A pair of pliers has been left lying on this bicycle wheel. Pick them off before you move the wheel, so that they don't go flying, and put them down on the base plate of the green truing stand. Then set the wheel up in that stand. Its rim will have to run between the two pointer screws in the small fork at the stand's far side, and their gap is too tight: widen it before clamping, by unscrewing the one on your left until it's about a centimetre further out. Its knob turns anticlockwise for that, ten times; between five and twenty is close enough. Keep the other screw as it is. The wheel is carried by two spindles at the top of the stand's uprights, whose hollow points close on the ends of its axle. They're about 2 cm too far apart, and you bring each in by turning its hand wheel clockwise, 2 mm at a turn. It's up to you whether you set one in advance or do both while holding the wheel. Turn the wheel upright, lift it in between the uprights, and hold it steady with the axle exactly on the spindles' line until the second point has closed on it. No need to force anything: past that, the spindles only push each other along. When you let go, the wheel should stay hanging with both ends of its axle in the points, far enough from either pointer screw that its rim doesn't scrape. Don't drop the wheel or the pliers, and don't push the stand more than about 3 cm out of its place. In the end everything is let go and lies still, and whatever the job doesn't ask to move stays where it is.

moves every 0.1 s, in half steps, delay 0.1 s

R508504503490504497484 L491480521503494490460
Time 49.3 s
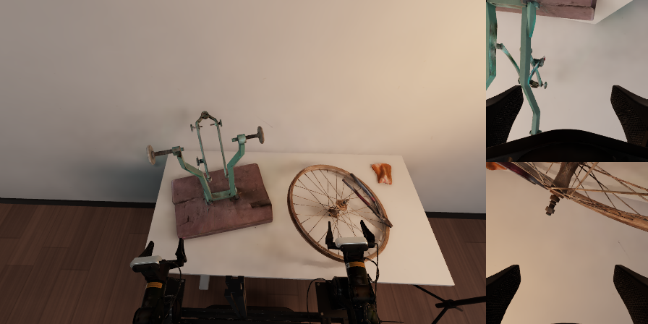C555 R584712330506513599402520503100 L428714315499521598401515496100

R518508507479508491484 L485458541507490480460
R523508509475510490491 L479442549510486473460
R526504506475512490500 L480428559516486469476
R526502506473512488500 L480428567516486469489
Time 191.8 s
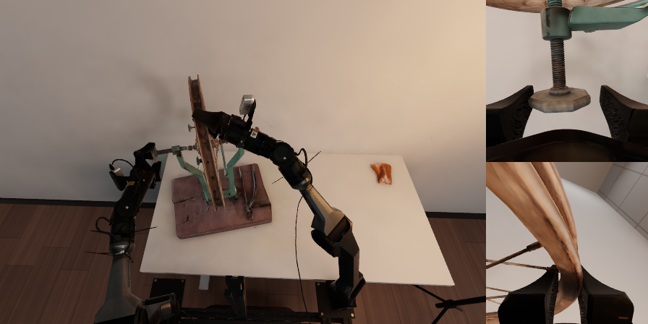C555 R466610360409472530515409460018 L424662369508519598499598481074

L506488474
L503464492494502500500
L496454526
L487454553
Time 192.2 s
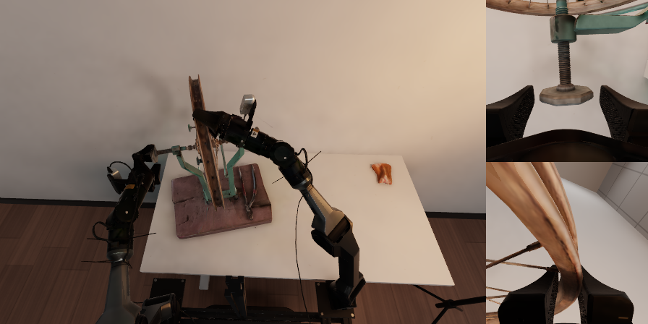C555 R466609361409472530515409461018 L424659366509521597499598479074

R494504494 L482460559
R494504494 L479464551508496499500
R494504494 L479466543512494499500
R494502496 L481490521516492501500
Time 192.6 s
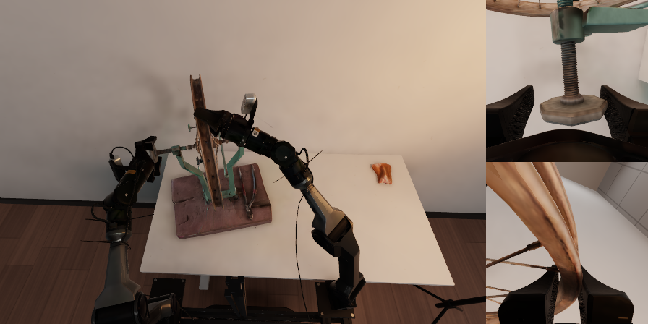C555 R467609361409472531515409461017 L424660375512529595498596471074

R496502496 L486516501516492499500
R496502496 L489524491514492499500
R496502496 L500526464508496499500
R496502496 L507516447506496500500
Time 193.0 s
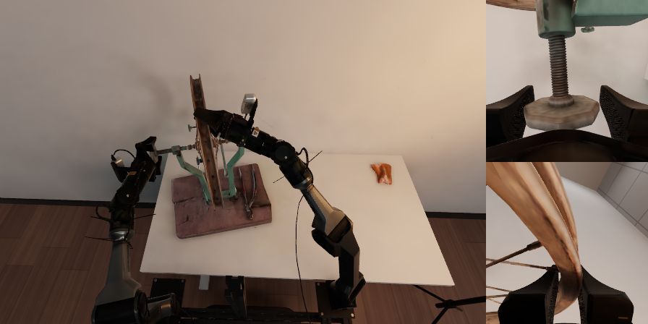C555 R467609361409472531515409461017 L423663377510523597499597477074

R496502496 L510516439
L507520457
L506518468
L506518470494502500500
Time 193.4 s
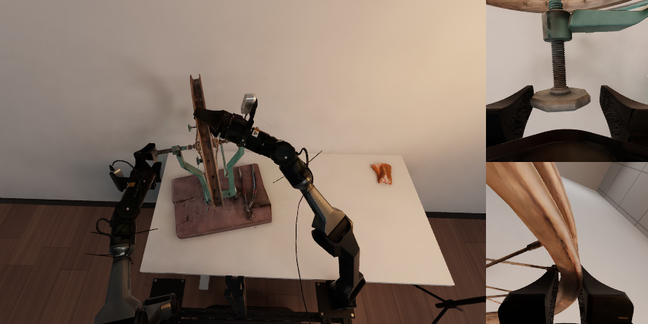C555 R467609361409472531515409461017 L424662369508518598499598482074

L506516470494502500500
L505510480494502500500
L503506488494502500500
L502500494
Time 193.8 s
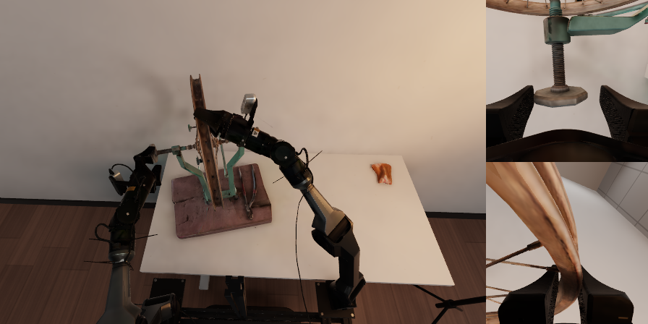C555 R467609361409472531515409461017 L425661366508519598499598481074

L502496498
L500490500
L496488500
L496492500
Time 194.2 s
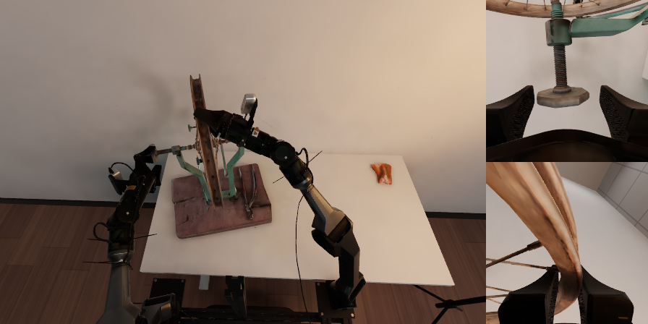C555 R467609361409472531515409461017 L425660366509521597498598479074

L496498500
L496500500
L496502500
L496502500
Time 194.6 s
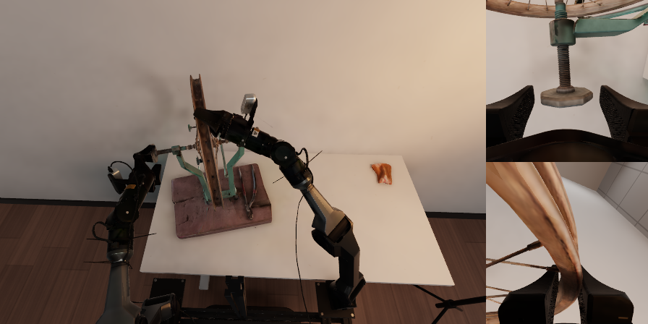C555 R467609361409472531515409461017 L425660366509521597499598479074

hold
L496492500
L494482502
L488470529
L483464553
L484466559
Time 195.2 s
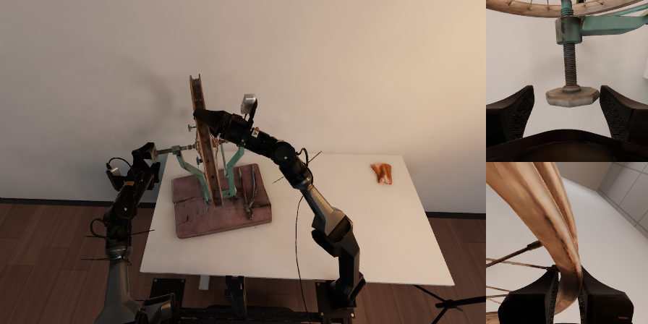C555 R466609361409472530515409460017 L424659370511525596498597475074

R500500502 L481466551508496499500
R500500502498502500490 L483472541512494499500
L485496519514494499500
L490522501514494499500
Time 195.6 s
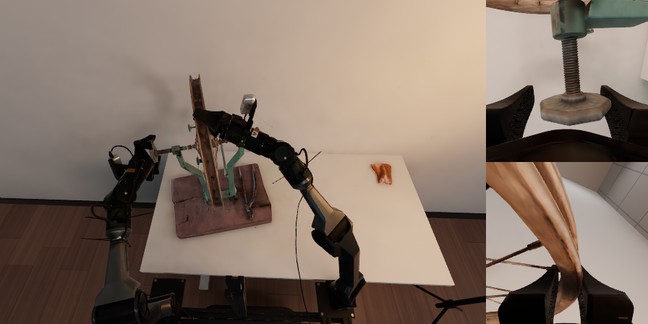C555 R466609361409472531514410460017 L423661377511527596498596473074

L493526492512494499500
L503524462508496499500
L510514435506496500500
L510516441
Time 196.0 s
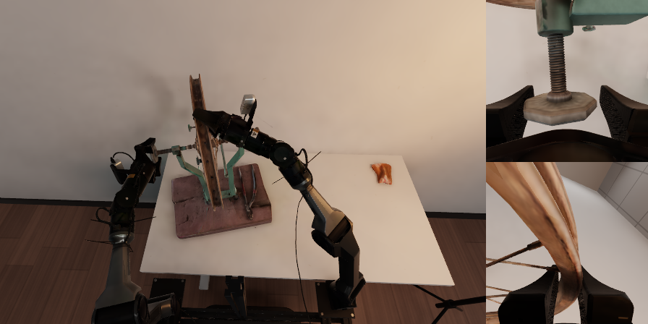C555 R466609361409472531514409460017 L423662373509520598499598480074

L511516451
L509514459
L508488475
L506466494494502500500
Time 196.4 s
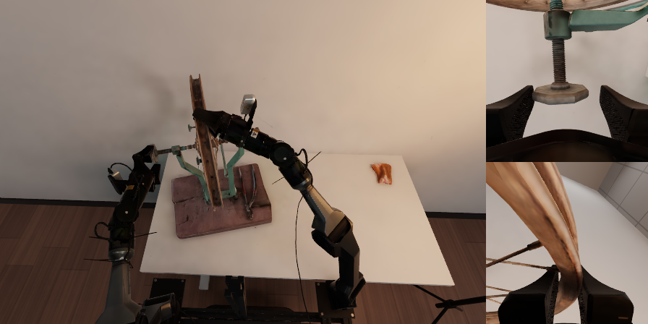C555 R466609361409472531514409460017 L423661367508519598500598481074

L498456526
L491454553
L488464557
L485466551508498499500
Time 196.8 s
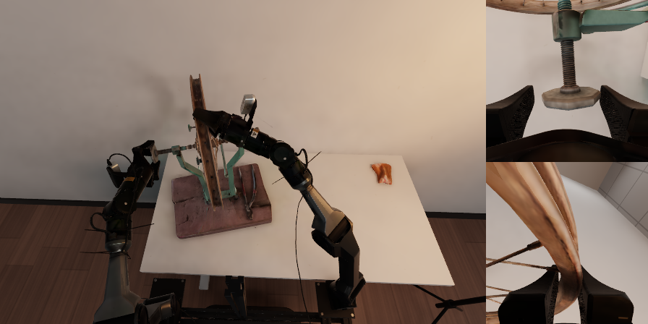C555 R466609361409472532514409460017 L423659371510527596498596474074

L485466541512496499500
L489494519514496501500
L492522501514494499500
L493528492512494499500
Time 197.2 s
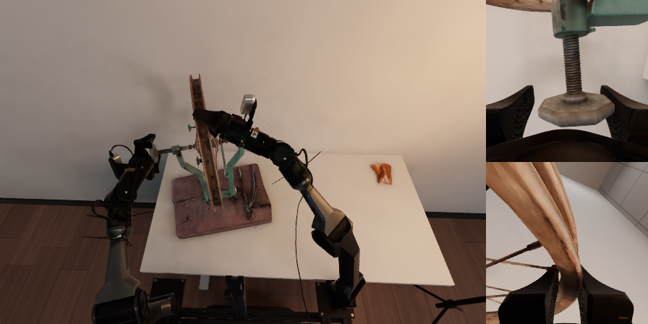C555 R466609361409472531514409460017 L422661377510525596498597475074

L503524462508496499500
L512512435506498500500
L512512441
L513516449
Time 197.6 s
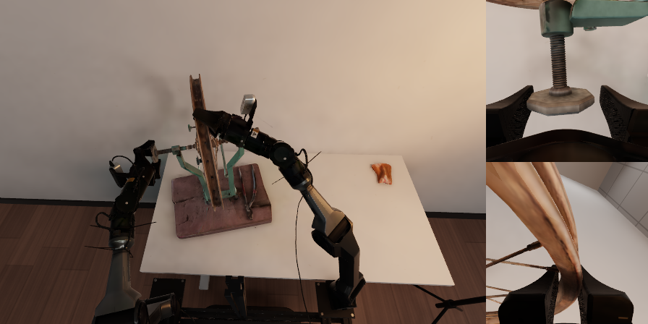C555 R466609361409472531514409460017 L423662371508520598499598480074

L513516457
L510492473494502498500
L506468494494502500500
L498456526
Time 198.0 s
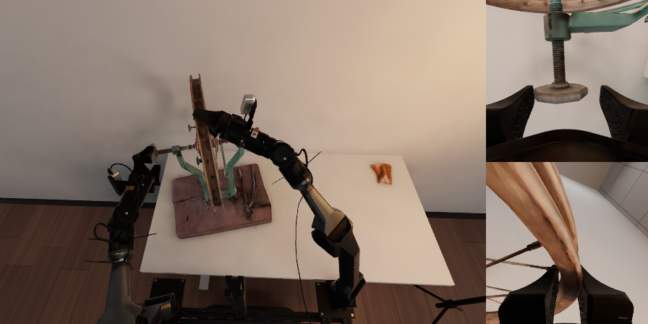C555 R466609361409472532514409460017 L424660366509521597499598479074

L487454553
L486466557
L485468551506498498500
L487472541510496499500
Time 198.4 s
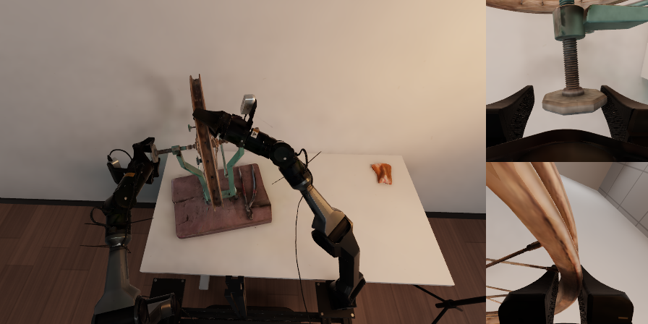C555 R466609361409472531514409461017 L423660374510528596498596473074

L489496521514494499500
L494520500516494499500
L495526492514496499500
L505524462508498499500
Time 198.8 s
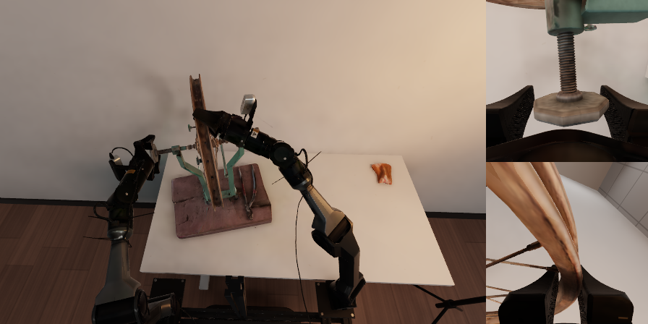C555 R466609361409472531514409461017 L422662377509524597499597476074

L514514437
L512516441
L513516451
L511514457
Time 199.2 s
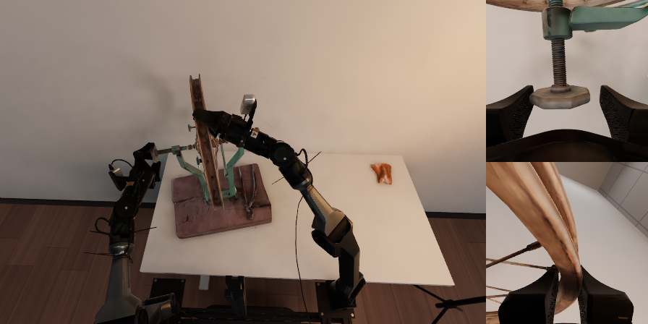C555 R466610361409472531514409460017 L423662369508519598499598481074

L508490475
L506466494494502500500
L498456526
L489454553
